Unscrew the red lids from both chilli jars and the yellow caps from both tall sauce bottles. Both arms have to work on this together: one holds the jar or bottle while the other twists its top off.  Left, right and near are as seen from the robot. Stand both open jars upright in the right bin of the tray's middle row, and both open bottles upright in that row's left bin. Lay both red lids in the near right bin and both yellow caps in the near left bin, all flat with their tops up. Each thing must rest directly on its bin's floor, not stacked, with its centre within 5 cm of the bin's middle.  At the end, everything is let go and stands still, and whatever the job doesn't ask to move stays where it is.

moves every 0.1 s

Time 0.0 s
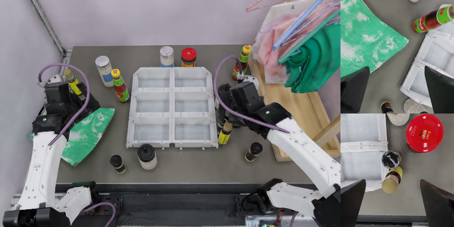C560 R551698361495577563599509496087 L421692365487568572584469545087

R494496491504493506500
R488491482507485512500
R488486476514477515500
R488476479522471516500
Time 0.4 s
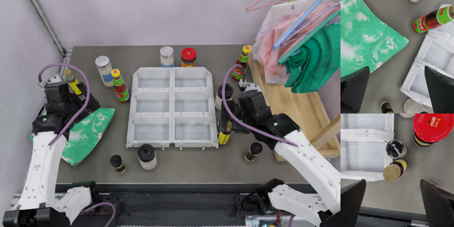C560 R550698354481574565598518508087 L421692365487568572584469545087

R496471493531466510500
R503470504538463504500
R508469511541464500500
R508468512543464499500
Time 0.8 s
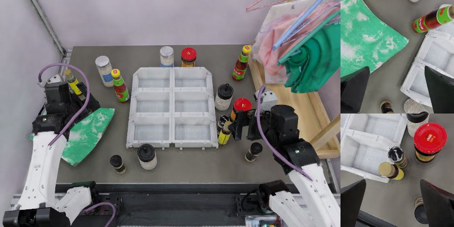C560 R557694353461551576592519534087 L421692365487568572584469545087

R510466513543467498500
R512464514543469497500
R518472522539475495500
R521481528535481494500
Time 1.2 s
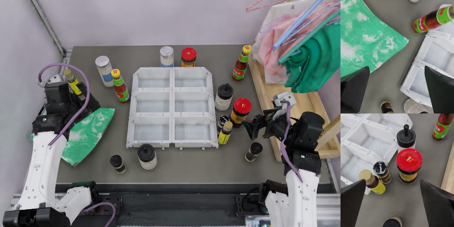C560 R568691359450527583586506550087 L421692365487568572584469545087

R515500534523487495500
R510513536514493496500
R501512527508494497500
R496510518505495498500
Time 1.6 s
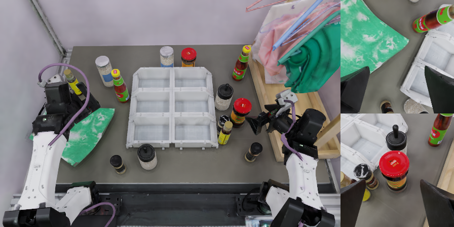C560 R572700368446523581584506554087 L421692365487568572584469545087

R495500510505496498500
R495494505506496497500
R496492504506497497500
R496493503505497498500
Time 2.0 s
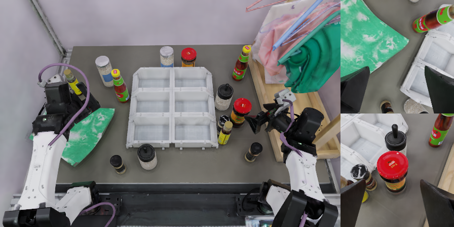C560 R572700370445523581583505555087 L421692365487568572584469545087

R496494502505497498500
R495494502504497498500
R495496501503497499500
R496497500502498499500
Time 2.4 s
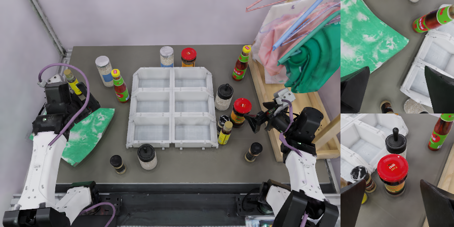C560 R571699370444521580582502556087 L421692365487568572584469545087

R498498500
hold
hold
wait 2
R499502508505501500500
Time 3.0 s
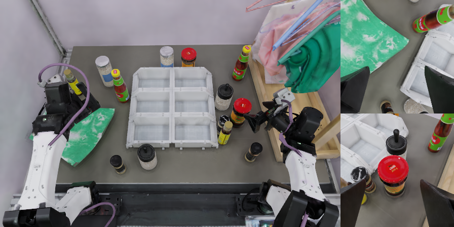C560 R571699370444520580582501557087 L421692365487568572584469545087

R499503516511502500500
R497512519511502501500
R498517520509503502500
R499513518508504502500
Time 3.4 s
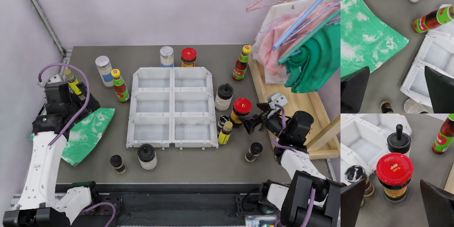C560 R568707373441516579580500559087 L421692365487568572584469545087

R500508516508505501500
R500504516509505501500
R501507516507505501500
R500512516505505501500
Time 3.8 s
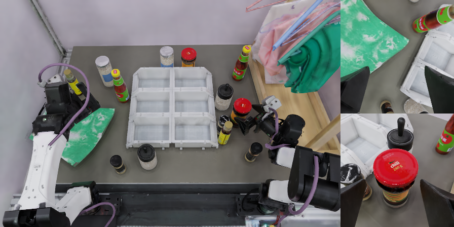C560 R565714376441513579580499560087 L421692365487568572584469545087

R500513515504505501500
R499514513502504501500
R499516509499504502500
R501508508499504501500
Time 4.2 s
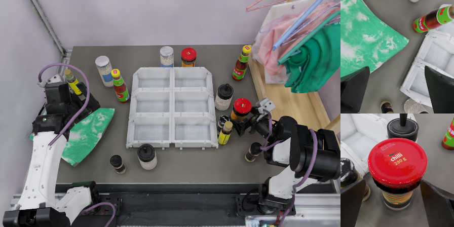C560 R563721377440515579580501560087 L421692365487568572584469545087

R503502506500504501500
R505497506501504501500
R506497505501504501500
R505498505500504501500
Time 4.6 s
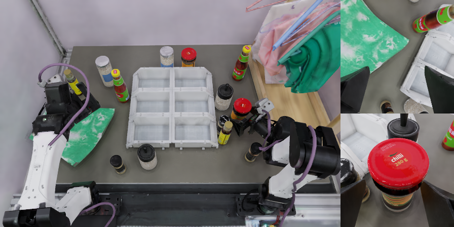C560 R563721378440514579580500560087 L421692365487568572584469545087

R505500504499504501500
R505500504499504501500
R504500503499503501500
R503500502
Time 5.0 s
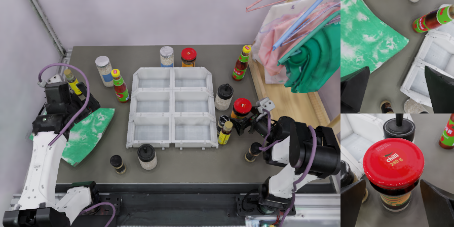C560 R564721378443514581582501558087 L421692365487568572584469545087

hold
hold
hold
hold
R499501503502500500500
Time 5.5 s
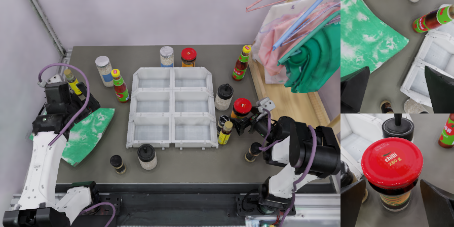C560 R564721379443514581582501557087 L421692365487568572584469545087

R499503506503501499500
R497506506502500500500
R495506505501499500500
R495500504
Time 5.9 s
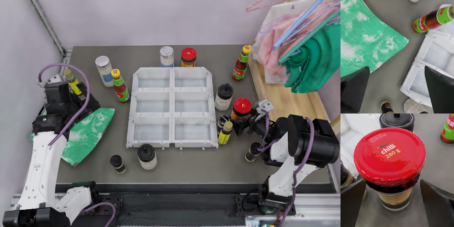C560 R563725379444516581582503557087 L421692365487568572584469545087

R496496504
R498494504503499499460
R498494504503499499460
R498495504503499499460
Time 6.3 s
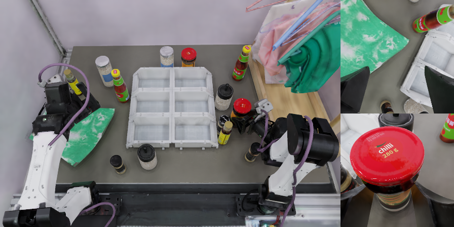C560 R564725379444515582583503556058 L421692365487568572584469545087

R497495503503499499460
R497495503503499499460
R498495503502499500460
R498495503
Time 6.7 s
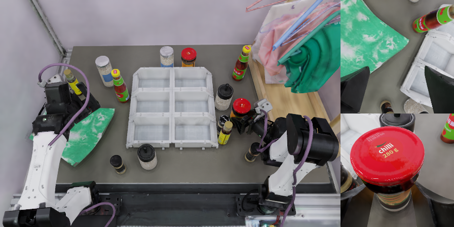C560 R563725379444515582583503556058 L421692365487568572584469545087

R499495503
R499495503
R500495503
R500495503
R500495502
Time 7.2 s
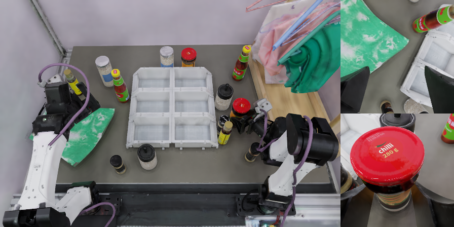C560 R563725380444516581582503556058 L421692365487568572584469545087

R500495502
R500495501
R500496501
R500496501
R500496501
R500496501
R500496501
R500496501
R500496501
R500496501
R500496501502499499517
R500496501502500499517
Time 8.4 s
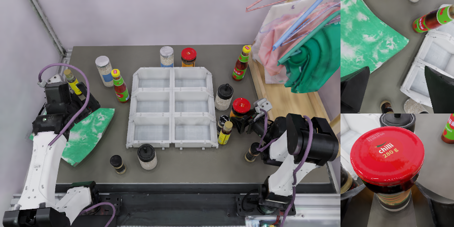C560 R563724380443514581582502557065 L421692365487568572584469545087

R500496501502500499516
R501506497
R501518493492501501500
R501520493491502501500
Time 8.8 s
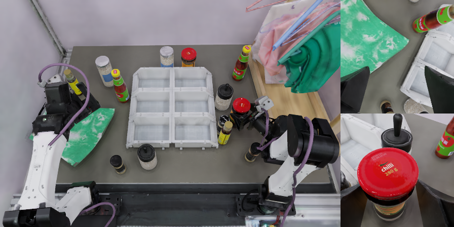C560 R562719382442508581581496558073 L421692365487568572584469545087

R501520493491502501500
R502517495491502501500
R502514497492502501500
R501511498494501501500
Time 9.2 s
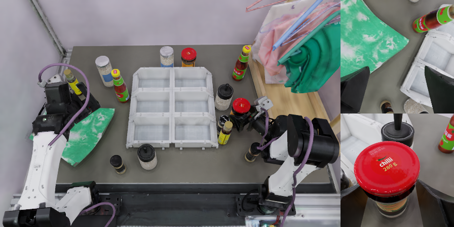C560 R562721381442512581581500558073 L421692365487568572584469545087

R501507499496501500500
R501503499
R501503500
hold
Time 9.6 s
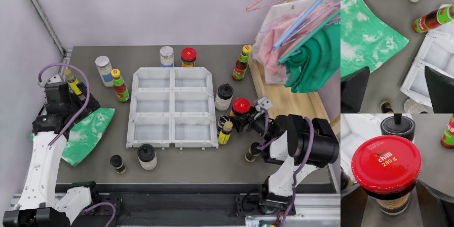C560 R562723381443514581582502558073 L421692365487568572584469545087

hold
R501498501501500500460
R501498501501500500460
R501498501501500499460
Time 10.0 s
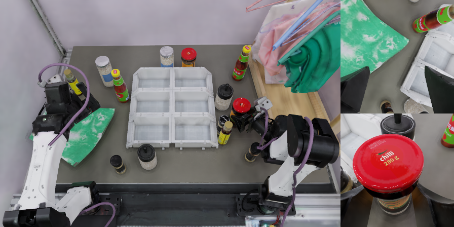C560 R562723381443514581582502558058 L421692365487568572584469545087

R501498501501501499460
R501498501501500499460
R501498501501500500460
R501498501
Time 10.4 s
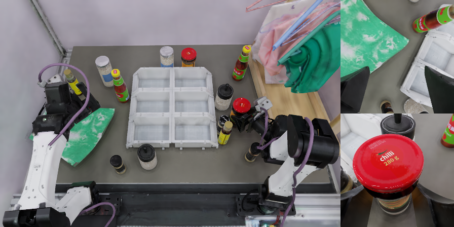C560 R562723381443515581582502558058 L421692365487568572584469545087

R501498501
R501498501
R501498501
R501498501
R501498501
R501498501
R501498501
R500498501
R500498501
R500498501
R501498501
hold
R500489501 L510503493493503498500
R500480500 L521505486486506496500
R500466499 L541499483480512495500
R499454499 L557488483477517493500
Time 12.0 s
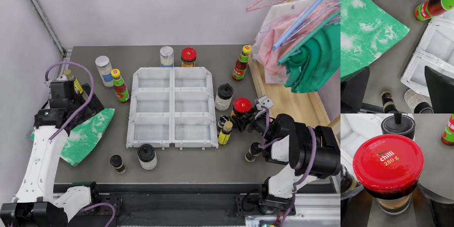C560 R563720379443517581582504557058 L428693363493577563586472543087

R499453502504500499490 L570478485477520492500
R499460504504499499490 L574475484476521492500
R500476506 L574475483476522492500
R499487505 L573475482477522492500
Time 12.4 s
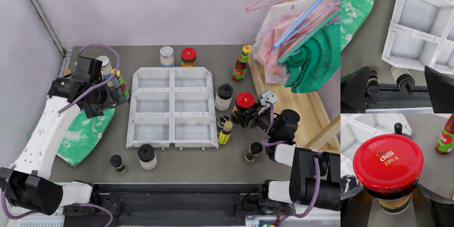C560 R563712379444517581583504556058 L451685364512588547593473526087

R499488505 L562477484481519492500
R499483507506499499490 L553478486484517493500
R500479509508499499490 L538481490489512494500
R500478509509499499490 L529482494494509495500
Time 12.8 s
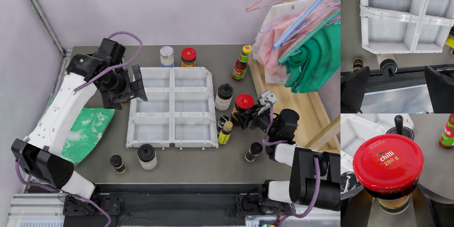C560 R563713378444519581583506556058 L467679364524591533594470514087

R506474505509505493490 L517488494497506496500
R513474500507511487490 L509492493498503497500
R514460495510517480490 L505494493498502498500
R512453494510521476490 L504495494
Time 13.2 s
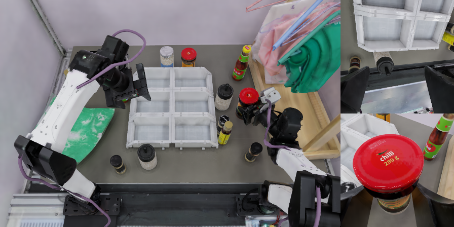C560 R565701379453513587587490548058 L469678364526591531594469513087

R493454495508520479490 L504495495
R479459498506520482490 L504495496
R464465499503518486490 L504495497
R458467500503517487490 L503497497
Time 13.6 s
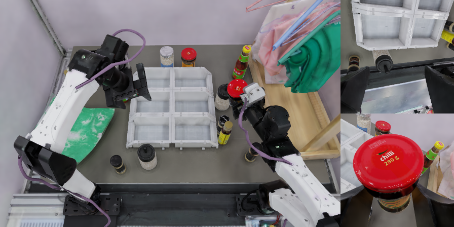C560 R551684376460509591587471541058 L470677363527591531594468512087

R454463500506517490490 L502499498
R451457502509517492490
R446470500511515497490
R441481498512512501490
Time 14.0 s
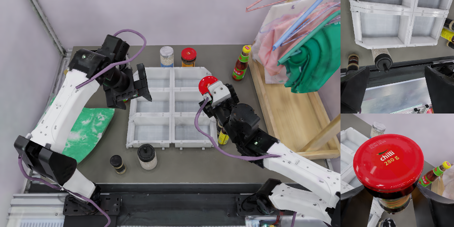C560 R528676373462508592584461538058 L470677362527591530594468512087

R446506496510510504490
R451525496508508505490
R462533496505506505490
R470537495504505504490
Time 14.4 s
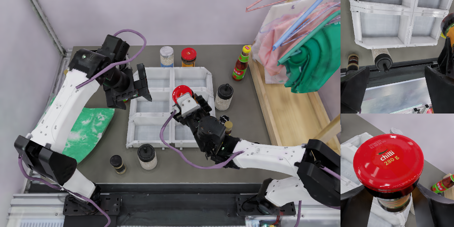C560 R509685371463505593584459536058 L470677362527591530594468512087

R483532493502504501490 L511500500498503501500
R490529492501503499490 L521500498496505502500
R499520493501502498490 L542496497495511503500
R505513495501503498490 L555494494495514504500
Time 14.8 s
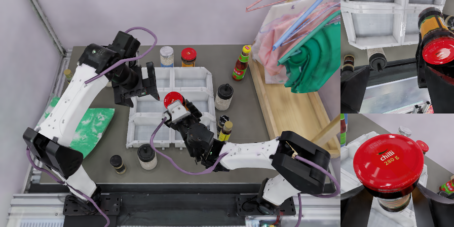C560 R503691370463503593584460535058 L479675363529592526595468505087

R508512496500503497490 L557489496498514502500
R508513495500503497490 L551487498501512501500
R507514495500502496490 L529495500502507501500
R506514495500502496490 L513501502502503501500
